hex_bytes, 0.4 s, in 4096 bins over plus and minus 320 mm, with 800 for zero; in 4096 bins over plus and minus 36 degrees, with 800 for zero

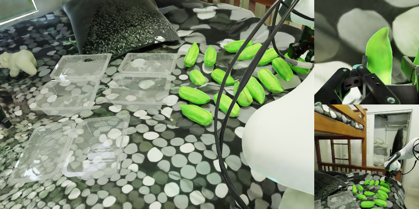R 465 664 912, -6 98 18, -96 -1 -27, 56. Camera 724, -7 67 74, 100 10 0

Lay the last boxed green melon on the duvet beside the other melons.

7898065AD7FC7F780232E
